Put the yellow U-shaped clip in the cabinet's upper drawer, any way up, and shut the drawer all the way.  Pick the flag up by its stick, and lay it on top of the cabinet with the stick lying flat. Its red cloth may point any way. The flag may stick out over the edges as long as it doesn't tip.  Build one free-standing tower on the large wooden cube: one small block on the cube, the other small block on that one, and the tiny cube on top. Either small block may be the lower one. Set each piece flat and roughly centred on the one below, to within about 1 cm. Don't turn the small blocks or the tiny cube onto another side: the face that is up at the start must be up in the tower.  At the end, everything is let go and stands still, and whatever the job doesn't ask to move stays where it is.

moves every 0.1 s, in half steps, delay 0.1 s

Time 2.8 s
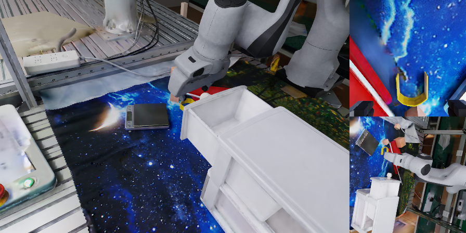C542 R523599385487598516422500438078e590457404

hold
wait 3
R498512501
R495524504
R489546506
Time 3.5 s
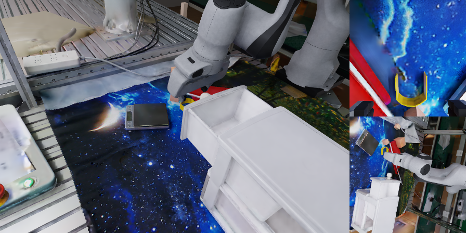C542 R522600385487598516422500438078e588459403

R486564509500498500500
R485568510
R486564509
R488550504
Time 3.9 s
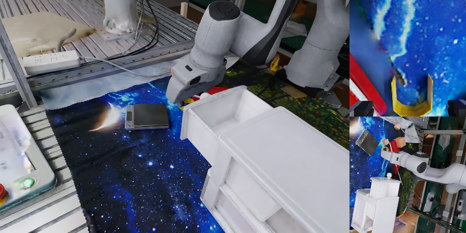C542 R521608386487598516423500437078e584463400

R490536500
R493518498
R495506497
R496500498
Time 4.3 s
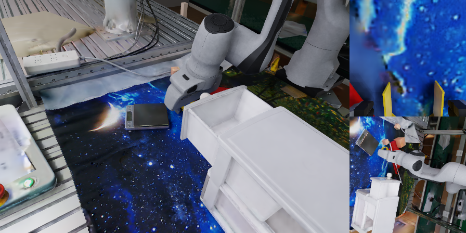C542 R520613387487598516423500436078e581467398

R497496497
hold
hold
hold
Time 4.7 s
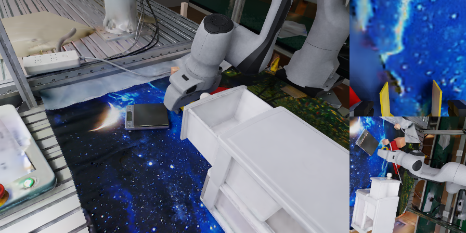C542 R520613387487598516423500436078e580467398

R502498499498504501494
R502498499498502501494
R502498499500502500489
R503498500500502500489
R503498500500502500489
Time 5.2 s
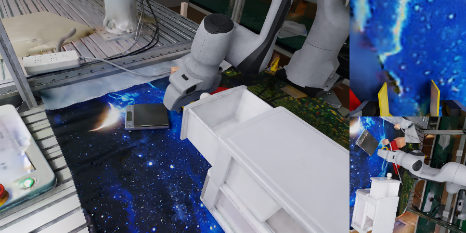C542 R520613386487598516422499437051e580467398

R503500500500500500489
R503500500500500500489
R503500500500500500489
R503500500500500500494
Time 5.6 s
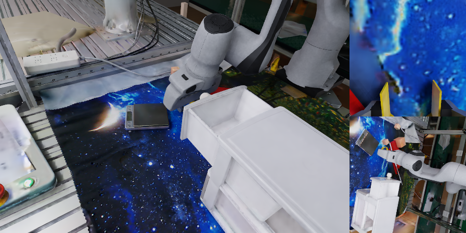C542 R520613386487598516422499437050e580467398

R503500500500500500494
R504488499500500500494
R506474498500500500504
R511440491499500498500
R516404485
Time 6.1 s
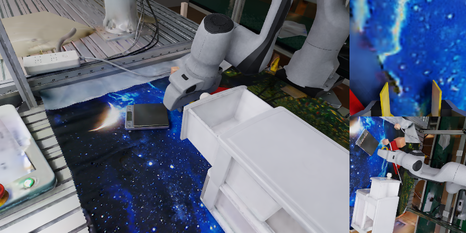C542 R519612386486598515422499437050e582465400

R527358476495502494500
R537324470492504491500
R543306465488506489500
R548300464487504487500
